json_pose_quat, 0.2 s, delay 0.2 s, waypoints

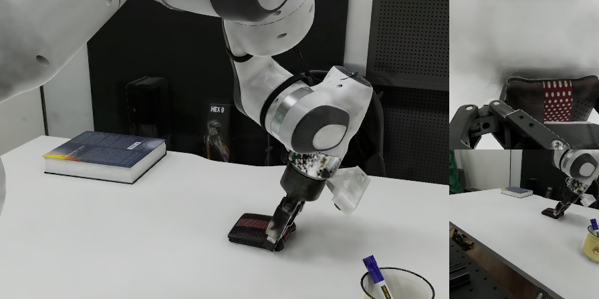R 667 -105 4, 2 34 -94, -100 7 0, 81. Camera -232 -335 525, 88 33 -35, 35 -94 0
{"arm": {"position": [0.667, -0.105, 0.004], "rotation": [0.126, -0.672, 0.720, 0.120], "gripper": 0.081}}

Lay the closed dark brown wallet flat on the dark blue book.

{"arm": {"position": [0.680, -0.084, 0.045], "rotation": [0.124, -0.676, 0.716, 0.121], "gripper": 0.041}}
